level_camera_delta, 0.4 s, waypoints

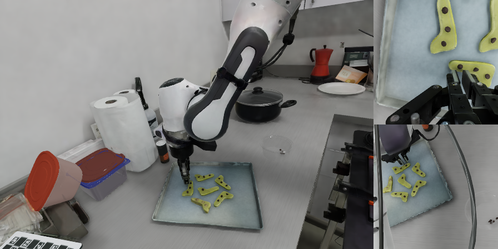R -62 461 494, -1 100 1, 8 1 -100, 13. Camera 488, -6 45 89, 99 13 0

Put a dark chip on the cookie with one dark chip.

R553446515499509499499
